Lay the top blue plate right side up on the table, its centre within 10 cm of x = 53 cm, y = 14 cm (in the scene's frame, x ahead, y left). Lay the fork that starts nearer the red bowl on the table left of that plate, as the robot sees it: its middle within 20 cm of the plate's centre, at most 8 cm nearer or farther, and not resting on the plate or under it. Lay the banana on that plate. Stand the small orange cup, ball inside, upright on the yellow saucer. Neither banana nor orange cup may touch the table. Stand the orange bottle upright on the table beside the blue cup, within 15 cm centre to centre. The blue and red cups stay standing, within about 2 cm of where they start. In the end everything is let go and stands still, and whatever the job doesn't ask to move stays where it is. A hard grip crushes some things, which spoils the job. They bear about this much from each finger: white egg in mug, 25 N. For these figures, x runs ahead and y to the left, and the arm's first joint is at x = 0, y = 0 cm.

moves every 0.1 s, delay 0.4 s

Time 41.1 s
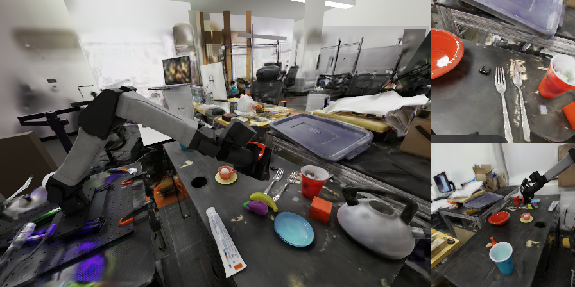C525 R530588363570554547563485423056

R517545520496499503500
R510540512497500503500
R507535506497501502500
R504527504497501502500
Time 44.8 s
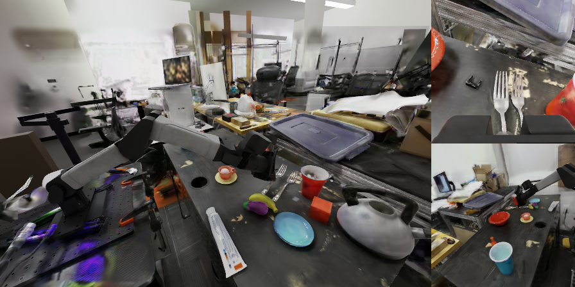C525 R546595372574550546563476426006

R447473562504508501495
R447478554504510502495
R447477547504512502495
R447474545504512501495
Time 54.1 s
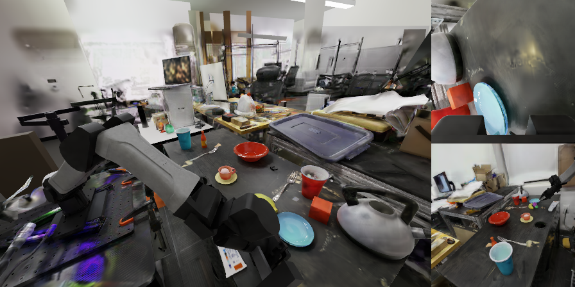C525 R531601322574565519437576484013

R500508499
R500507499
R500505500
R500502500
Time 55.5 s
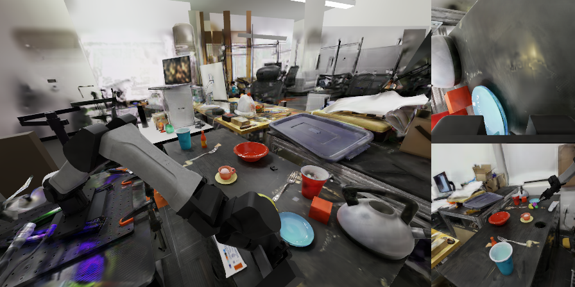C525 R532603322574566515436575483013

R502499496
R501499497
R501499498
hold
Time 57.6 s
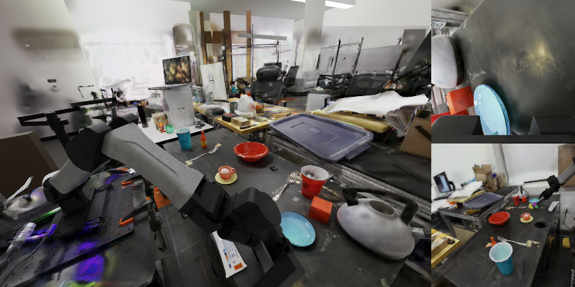C525 R533603322575565514437576482009

R495501500503499501500
R495501500503499501500
R495501500502499501500
R496502499
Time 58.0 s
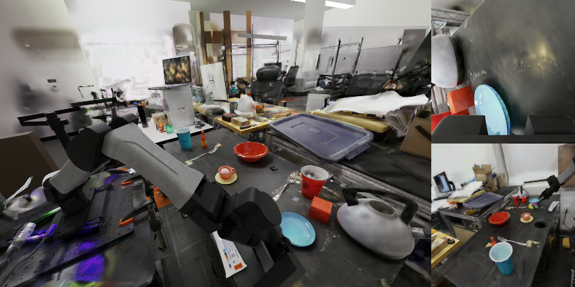C525 R533603322575565514437576482011

R496502500
R497502501
R497502501
R498502501
R498502501
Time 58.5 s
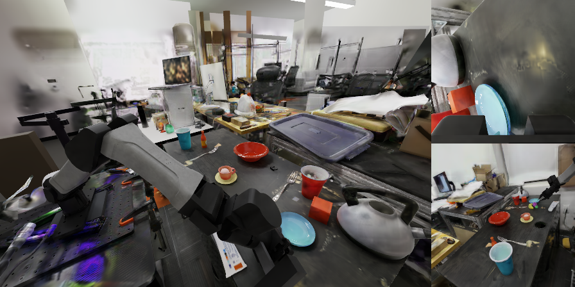C525 R533602322575564516438576483011

R498502501
R498502501
hold
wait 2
R501498500
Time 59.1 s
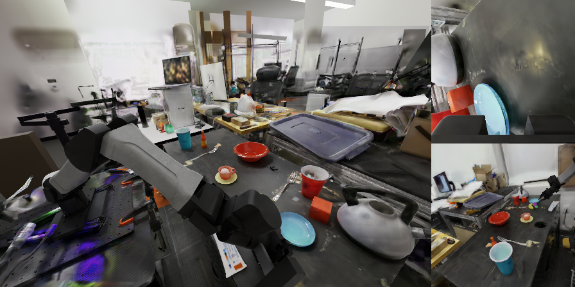C525 R532603322574565516437576483011

R501498500
R501498500
R501498500
R501498500
R501498500
hold
R501498500
R503498500498501499500
R506499501497502498500
R506499501497502498500
R504500499498502499500
R502501501
R502501502
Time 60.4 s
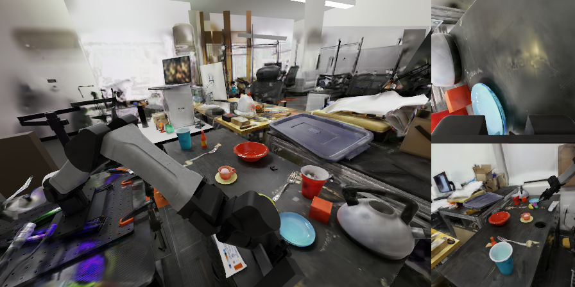C525 R532603322574565516437576483011

R502500502
R502500502
R502500503
R501500502
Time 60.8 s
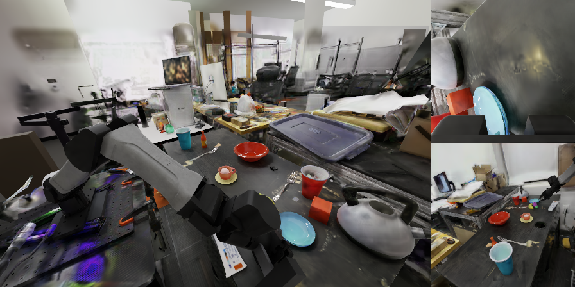C525 R533603321575565514438576483011

hold
hold
hold
hold
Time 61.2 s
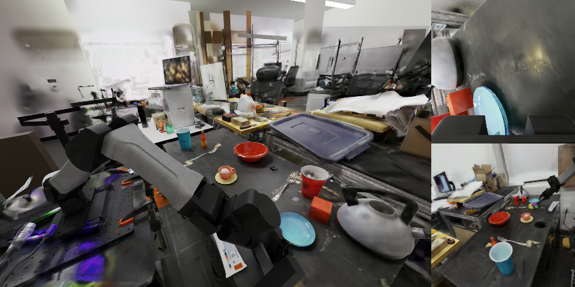C525 R533603322575565513438576483011

R500500500500500500488
R500500500500500500488
hold
hold
hold
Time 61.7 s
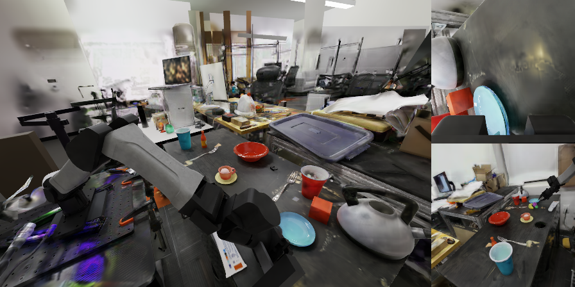C525 R533603322575565513437576483001

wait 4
R503484499499499497499
R506467498498499493499
R507451501497499491499
R508436504496499489499
R505425521496496489499
R501421537497494490499
R492434555498492493499
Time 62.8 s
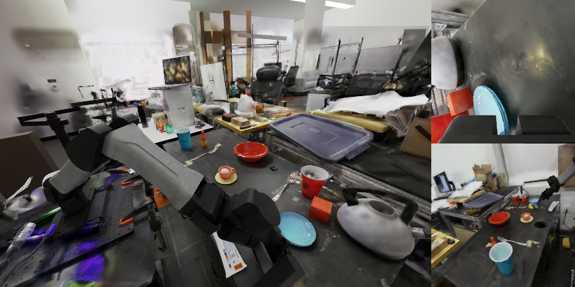C525 R533603322576564513438577483001

R484449565500490496499
R476469566501490499499
R472480564501491500499
R470484561500492500499
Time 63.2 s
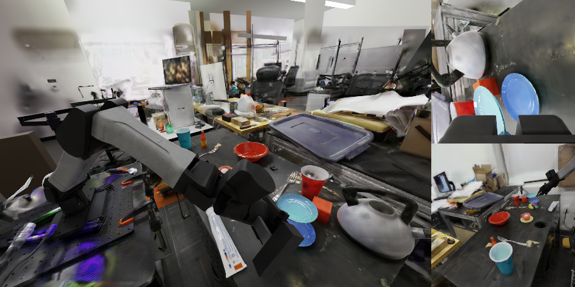C525 R534584331580558515446581478001

R471482560500492499499
R471477560500491498499
R470475559501491497499
R467476556501491497499
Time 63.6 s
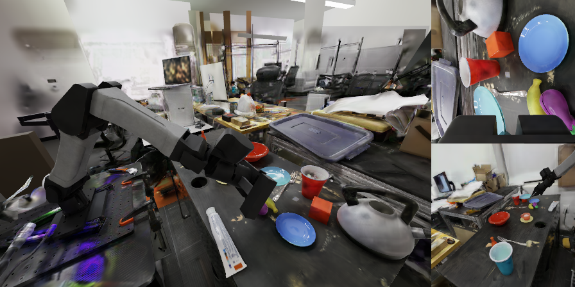C525 R524582354575561525446579472001

R464479555501491498499
R460481553501491499499
R458482552501491499499
R457484550501491498499
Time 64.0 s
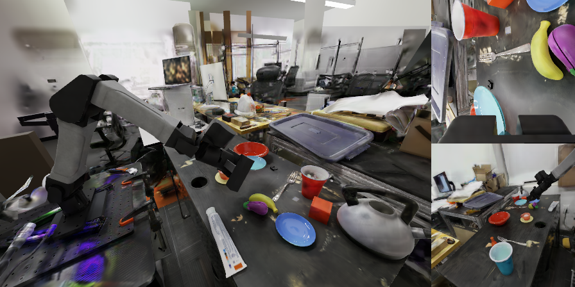C525 R512581375571562534448578465001

R457486549501491498499
R455497544501492498499
R455507541501492499499
R460524531500493501499
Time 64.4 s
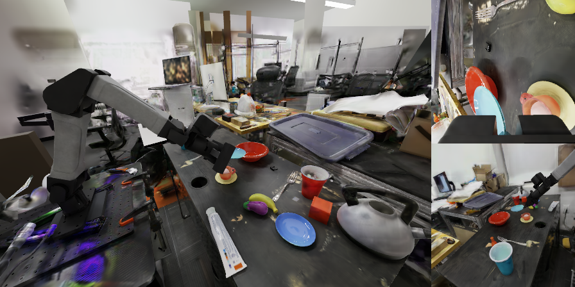C525 R497581394564564542451577459001

R466535523499495502499
R481540512
R491548504
R495547499498501505499
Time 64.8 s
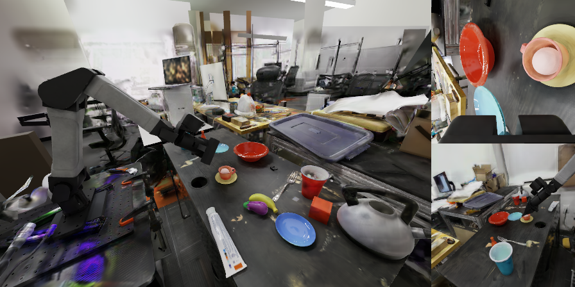C525 R481586409558564550456577454001

R496540497498501505499
R499523499
R502514500501500500499
R501509500
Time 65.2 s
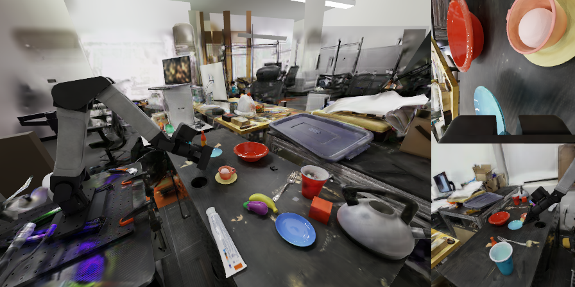C525 R476598412558564551457577453001

R499509499
R498508499
R499507499
R499507499
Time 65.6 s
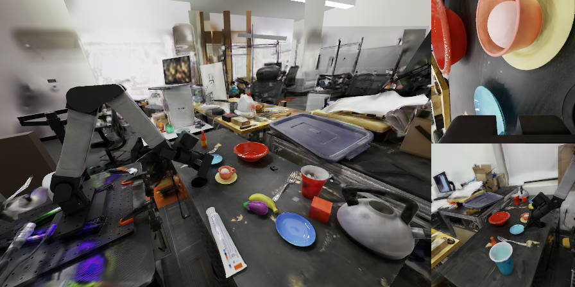C525 R477602412558563551457577453001

R499507499
R499506500
R499502501
hold
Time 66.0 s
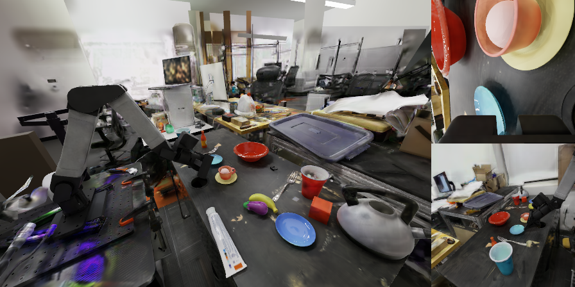C525 R476603412558563551457577453001

hold
R500500501500499500519
R500500501500499500519
R500500501500499500516
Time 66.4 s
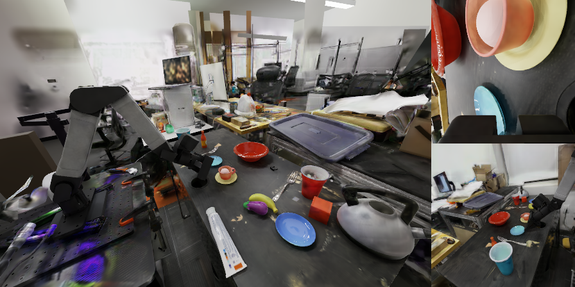C525 R476604412557564551456576453001

hold
hold
hold
hold
hold
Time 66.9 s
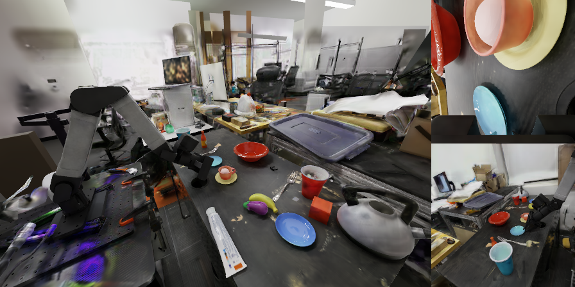C525 R476604412557564551456576453020

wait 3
R501498500
R501498501
R501498501
R502498501
R502498500
R502498500
hold
hold
R502485501502500496500
R505472501503500493500
R502452497505500488500
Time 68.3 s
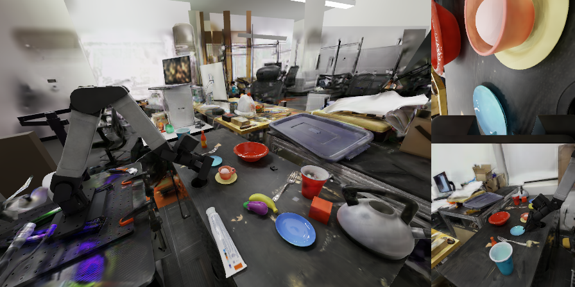C525 R476604412557564551456576453020

R500433494507500483500
R507429479498500483500
R515439465487500486500
R529469451471500492500
R545484447461500492500
R553488445455499491500
R555494443451499491500
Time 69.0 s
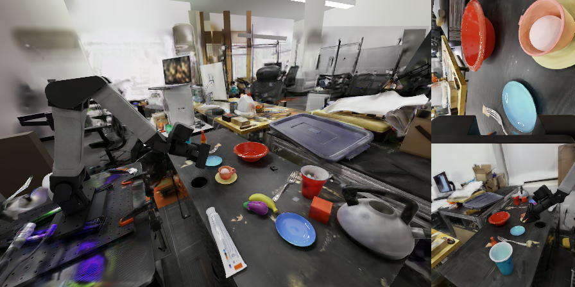C525 R476587408562559552465580451020

R551505439448499495500
R549509435446500497500
R549507432445501497500
R550502430445501497500
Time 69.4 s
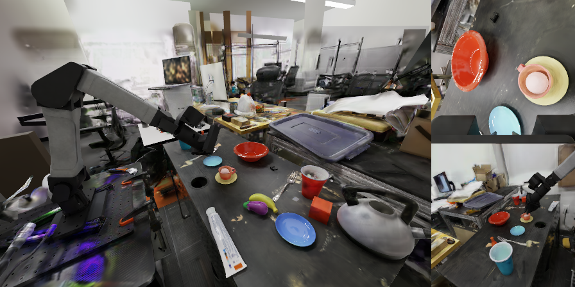C525 R490581395562573527469555423020

R545500432448502497500
R540498434452502498500
R529496444461503500500
R520492453469503500500
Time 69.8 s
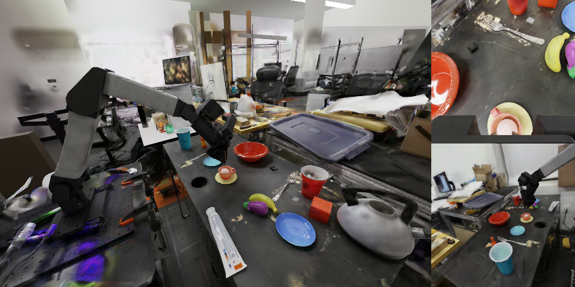C525 R505585381563577490473510404020

R511492468480503500500
R505493479488503499500
R502496486493503499500
R501500489495502500500
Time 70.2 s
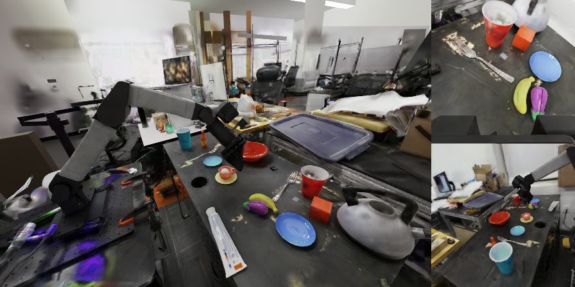C525 R516585367564567462474473407020

R501500491497502500500
R501501492497502500500
R501501493498502499500
R501501494
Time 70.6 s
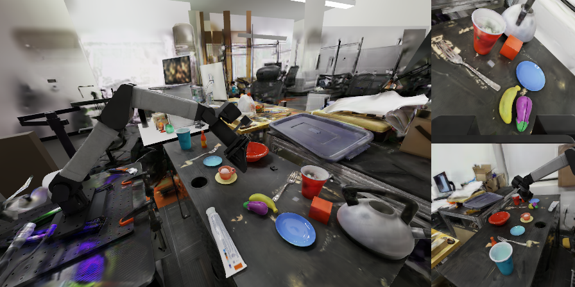C525 R517583364565563457473466410020

R501501497
R499503498
R499503500
R499503501
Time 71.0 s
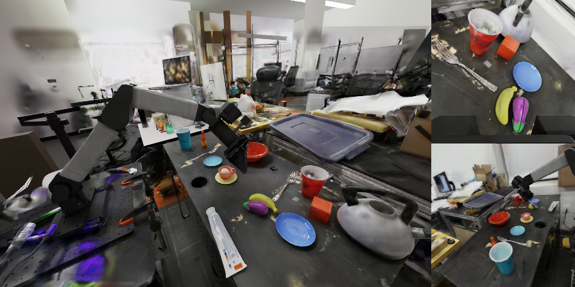C525 R518583362565561455472464411020

R498503500
R498503500
R498503500
R498503500
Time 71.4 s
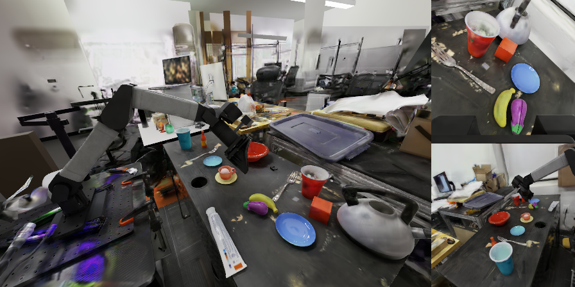C525 R518583362565561454471464411020

R498503500
R498503500
R498503500
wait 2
R501498501
R501498501
R501498501
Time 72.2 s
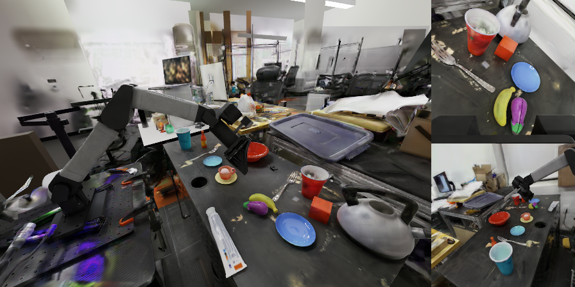C525 R518584361564561454472463411020

R501498501
R509508493501501500525
R516517486501501501525
R526525478501502500513
R531526473
R527524479
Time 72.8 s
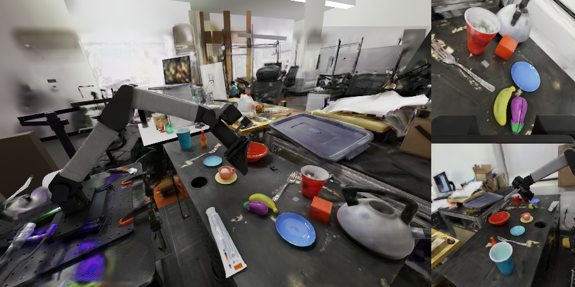C525 R518584361564561454472463412032

R522520488
R516517498502498498500
R514515503502498498500
R511513503
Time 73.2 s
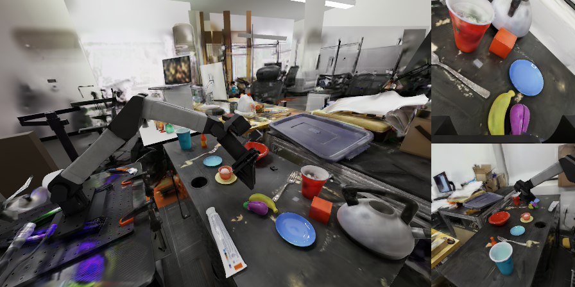C525 R524596352561562451469462413045

R510509501502499498500
R510500501502499497500
R509495501502499496500
R507496500
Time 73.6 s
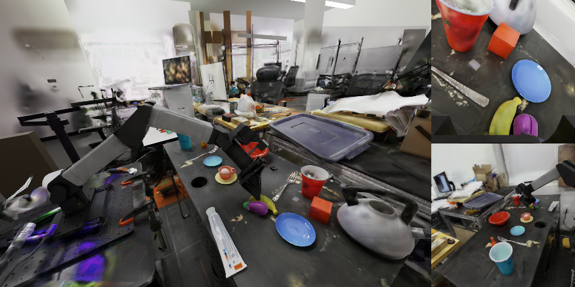C525 R527602351561563452469462412045

R505497501
R503498501
R503498501
R503498500
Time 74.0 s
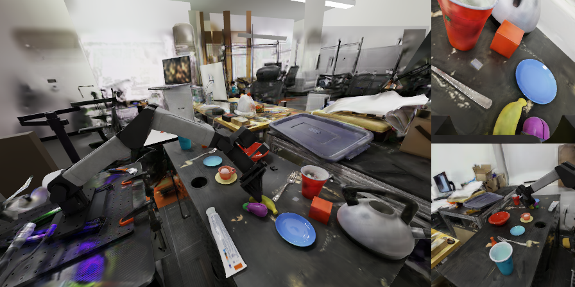C525 R529603351563562453469464412045

R503498500
R503498500
R502498500
R502497501
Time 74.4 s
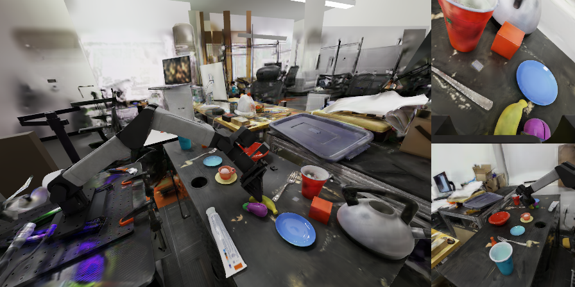C525 R529603351563562453469464412045

R502498501
R502498501
hold
hold
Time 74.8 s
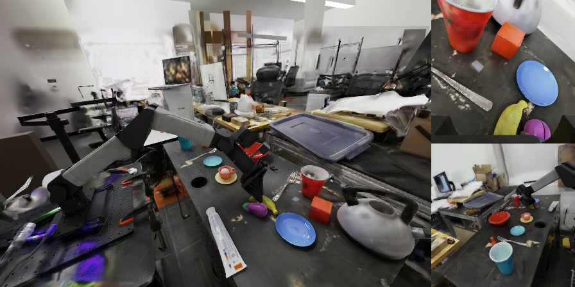C525 R529603351563562454469465412045

R498502500
R498502500
R498502500
R498502500
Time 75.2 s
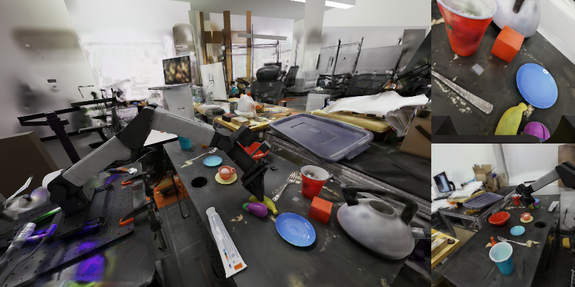C525 R530602351564561454469466411045

R498502500
R498502500
R499502500
R499502500
R499502500
R499502500
R499502500499500501473
R499502500499500501473
R499501500500500501486
R499501501500500500495
R500501501500500500495
R499501501500500500495
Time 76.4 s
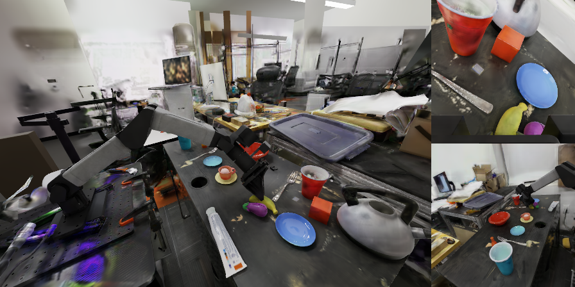C525 R530602351564561453469465412024

R500501500500500500505
R499501501
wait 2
R503485501501501497500
R506468501501501494500
R508453505502500491500
R510437509503499488500
R504423525503494488500
R498411542503489487500
R485414563503483490500
R475428577502478493500
R467450581501476496500
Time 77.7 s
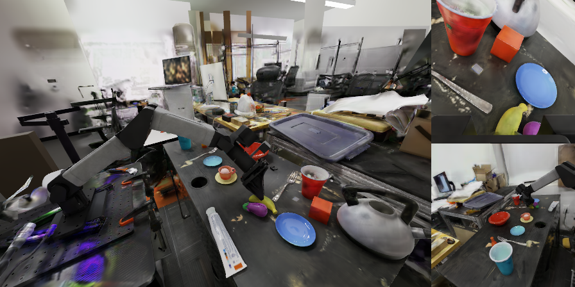C525 R530600351565561454469466411024

R461468578500475498500
R456476572500475500500
R454475568500475500500
R453470566500475498500
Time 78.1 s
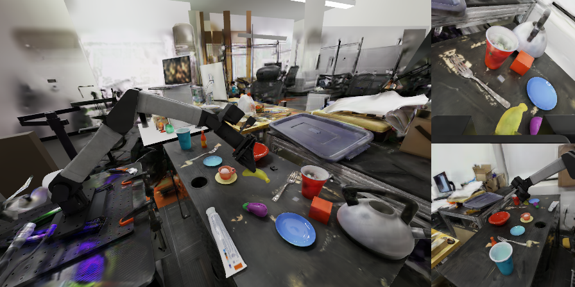C525 R523583373576557468485468406024

R452465565501475497500
R448471563501474497500
R446479560502474497500
R451497547501478498500
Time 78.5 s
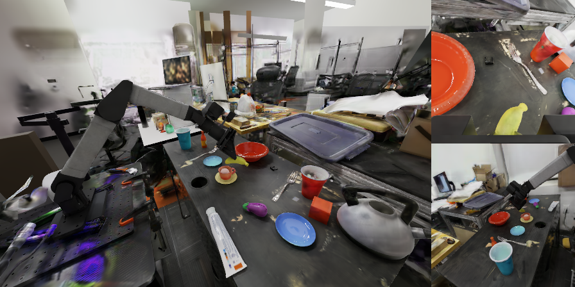C525 R507586396578562487512465407024

R458512536500482500500
R475521519500489500500
R488524508501494499500
R498521501501497498500
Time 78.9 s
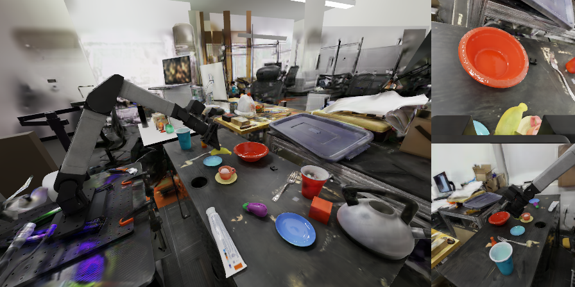C525 R488588418577562510539465415024

R497525497
R496521496
R498512498500499500500
R500502500
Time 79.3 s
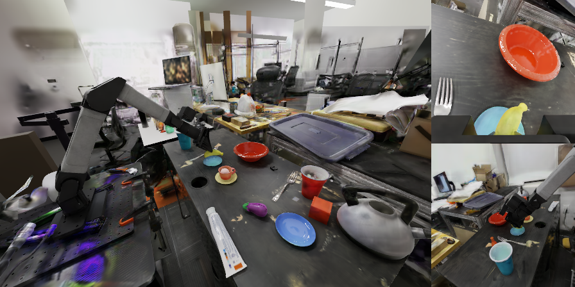C525 R484594423578561516544465417024

hold
hold
hold
hold
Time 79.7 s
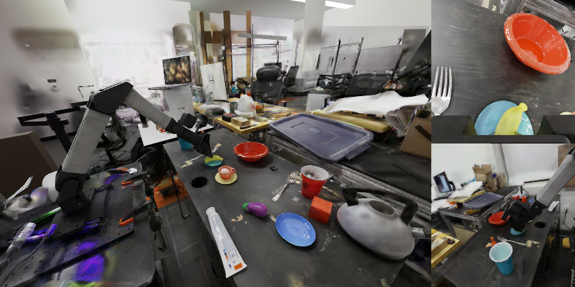C525 R483600422577561516545465418024

hold
R499498499
R499498499
R499498500
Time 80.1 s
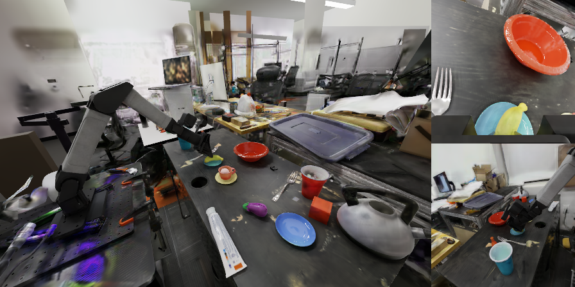C525 R483600422577561516545465418024

R499498499
R499498499
R499498500
R499498499
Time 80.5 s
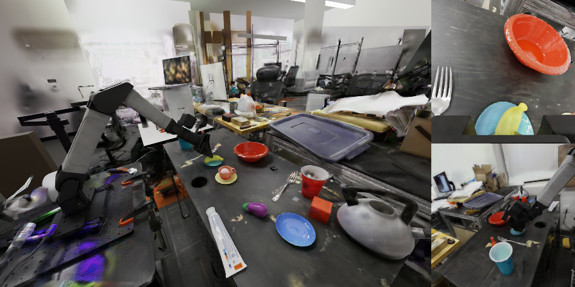C525 R483600422578561516545464418024

R500497499
R500498499
R500497500
R500498500
R500497500
R501497500
R501498500
R501498501
R501497501
R501498500
R501498501
R501498501
R501498501501500499523
R501498501501500500523
